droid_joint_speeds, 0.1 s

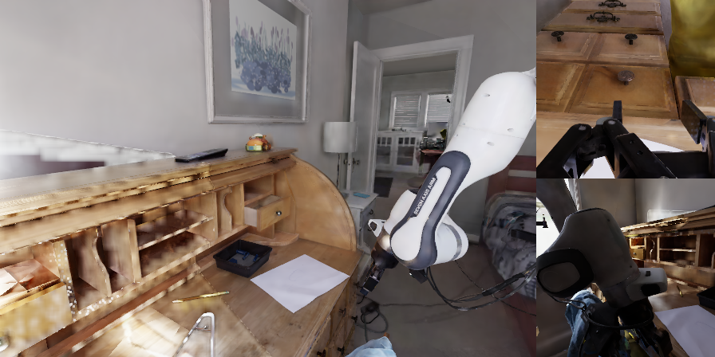R joints -10 18 10 -149 15 189 -33, 522 -19 44, 37 0 -93, -30 95 -12, 58. Camera 165 670 537, 75 -63 -21, -64 -77 -1

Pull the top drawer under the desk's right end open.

[-0.15, 0.67, 0.04, 0.33, -0.20, 0.49, -0.08, 0.34]
